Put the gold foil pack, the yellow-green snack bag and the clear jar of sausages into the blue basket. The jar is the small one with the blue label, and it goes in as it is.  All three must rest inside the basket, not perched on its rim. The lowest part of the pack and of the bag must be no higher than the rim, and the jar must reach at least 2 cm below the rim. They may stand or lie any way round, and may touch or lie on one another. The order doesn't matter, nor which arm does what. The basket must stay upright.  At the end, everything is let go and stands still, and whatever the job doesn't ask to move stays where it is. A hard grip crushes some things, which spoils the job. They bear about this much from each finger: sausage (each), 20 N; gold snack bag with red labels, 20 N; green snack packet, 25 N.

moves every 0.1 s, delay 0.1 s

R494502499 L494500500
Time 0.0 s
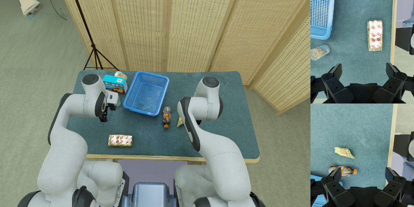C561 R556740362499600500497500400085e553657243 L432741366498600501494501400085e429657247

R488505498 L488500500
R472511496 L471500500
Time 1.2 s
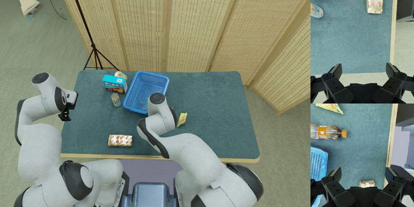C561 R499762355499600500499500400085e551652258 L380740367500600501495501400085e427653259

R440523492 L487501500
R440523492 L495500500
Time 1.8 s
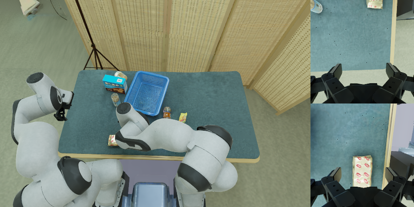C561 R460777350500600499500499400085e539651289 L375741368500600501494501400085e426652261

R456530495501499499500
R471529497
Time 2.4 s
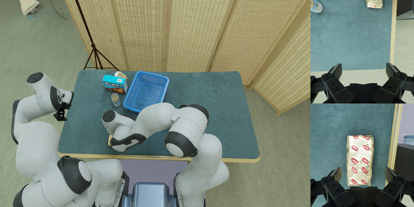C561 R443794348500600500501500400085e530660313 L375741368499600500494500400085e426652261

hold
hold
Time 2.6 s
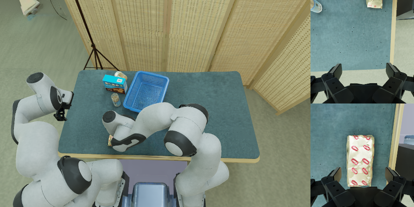C561 R443794348500600500501500400085e529661313 L375741368499600500494500400085e426652261

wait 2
R500505501
R500509502
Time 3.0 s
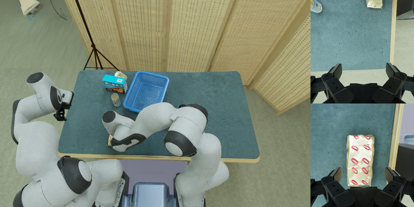C561 R443794348500600500501500400085e529661313 L375741368499600500494500400085e426652261

R496519505499502500500
R492526508
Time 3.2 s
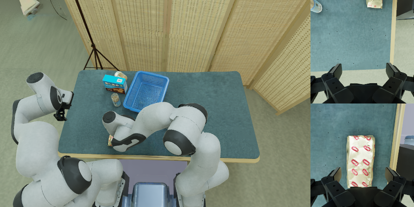C561 R443797349501600500500500400085e528662315 L375741368499600500494500400085e426652261

R493530506
R496530503
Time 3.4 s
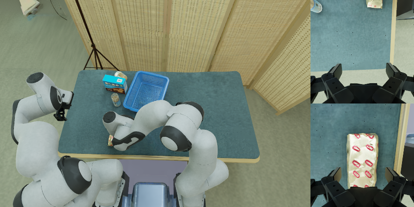C561 R442803350501600499499499400085e526665319 L375741368499600500494500400085e426652261

R499523500
R498520501
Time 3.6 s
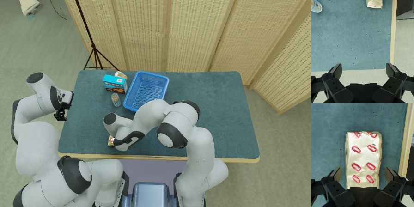C561 R442809350501600499499499400085e523669322 L375741368499600500494500400085e426652261

R498514501
R499510501
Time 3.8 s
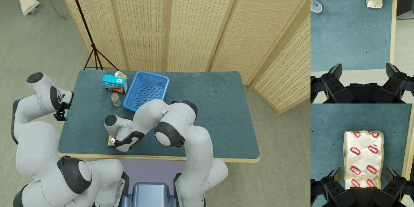C561 R441813350501600499499499400085e522671324 L375741368499600500494500400085e426652261

R499504501
hold
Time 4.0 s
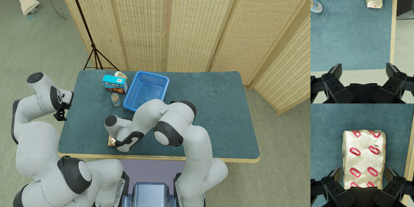C561 R441814351501600499499499400085e521672325 L375741368499600500494500400085e426652261

hold
hold
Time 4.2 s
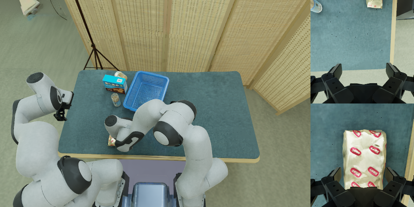C561 R441814351501600499499499400085e521672325 L375741368499600500494500400085e426652261

hold
R500500500500501500477
R500500500500501500477
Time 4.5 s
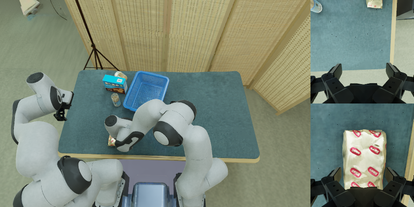C561 R441814351501600499499499400084e521672325 L375741368499600500494500400085e426652261

R500500500500500500480
R500499500500500500489
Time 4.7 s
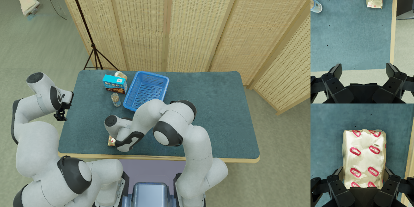C561 R441814351501600499498499400068e521672325 L375741368499600500494500400085e426652261

hold
hold
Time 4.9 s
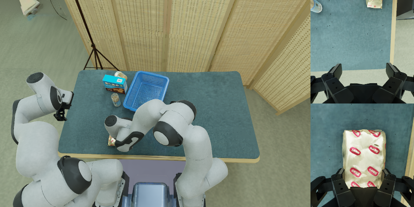C561 R441814351501600499499499400062e521672325 L375741368499600500494500400085e426652261

R500496500
R500493500
R500484500
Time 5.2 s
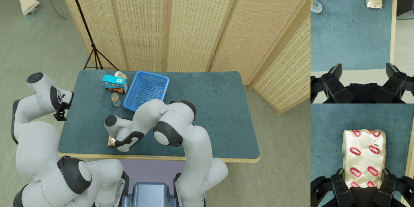C561 R441814351501600499498499400062e521671324 L375741368499600500494500400085e426652261

R501477499
R502471499
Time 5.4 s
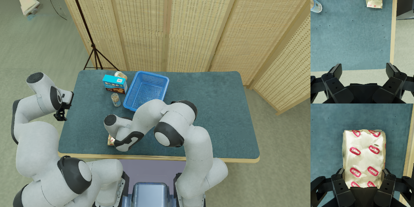C561 R441810351501600500498500400062e522670323 L375741368499600500494500400085e426652261

R502469498
R501476498
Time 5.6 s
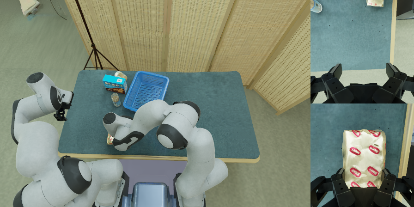C561 R441804351501600500498500400062e524667320 L375741368499600500494500400085e426652261

R501484499
R501495499
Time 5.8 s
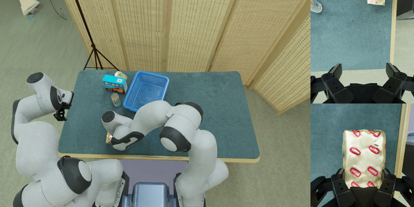C561 R441800351501600500498500400062e526664318 L375741368499600500494500400085e426652261

hold
hold
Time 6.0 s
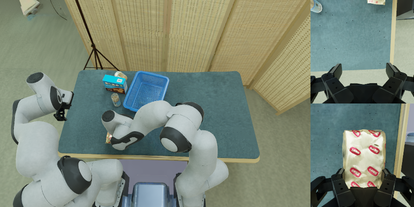C561 R441799351501600500498500400062e526664317 L375741368499600500494500400085e426652261

hold
hold
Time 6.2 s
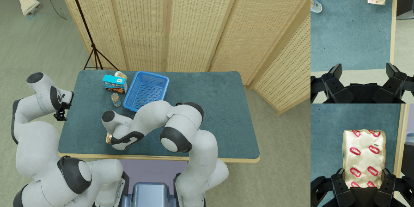C561 R441799351501600499498499400062e526664317 L375741368499600500494500400085e426652261

hold
hold
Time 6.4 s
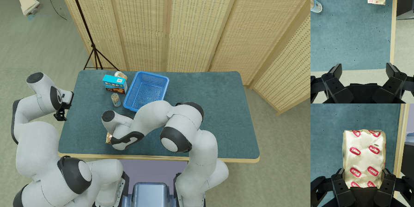C561 R441799351501600499498499400062e526664317 L375741368499600500494500400085e426652261

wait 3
R500494500
R500489501
